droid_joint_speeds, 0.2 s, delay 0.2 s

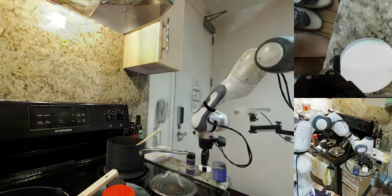R joints -16 21 -25 -122 12 141 -48, 426 -381 15, -2 -2 -100, 0 100 -2, 65. Camera 343 525 360, 46 -89 3, -89 -46 5

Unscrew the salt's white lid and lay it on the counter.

[0.01, 0.00, -0.01, 0.00, -0.02, 0.00, 0.01, 0.65]
